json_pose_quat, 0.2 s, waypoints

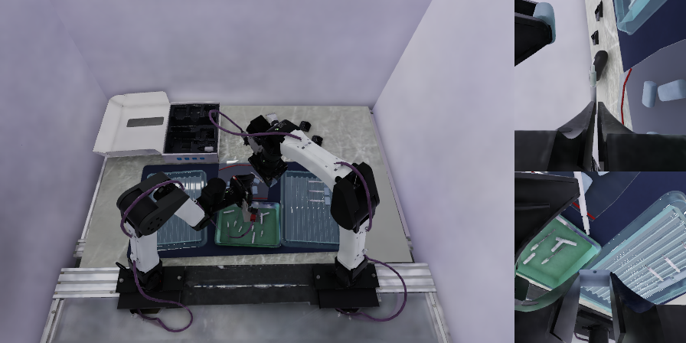R 288 -73 140, 15 11 -98, 62 -78 0, 31. L 321 -13 96, 50 -84 -22, -22 12 -97, 4. Camera -177 2 965, 52 -3 -86, -2 -100 3
{"right": {"position": [0.288, -0.073, 0.140], "rotation": [0.030, -0.940, -0.329, -0.088], "gripper": 0.031}, "left": {"position": [0.321, -0.013, 0.096], "rotation": [0.128, -0.255, 0.737, -0.613], "gripper": 0.004}}

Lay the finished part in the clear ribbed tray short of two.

{"right": {"position": [0.287, -0.077, 0.148], "rotation": [0.031, -0.940, -0.329, -0.089], "gripper": 0.000}, "left": {"position": [0.321, -0.034, 0.137], "rotation": [0.161, -0.188, 0.704, -0.666], "gripper": 0.000}}
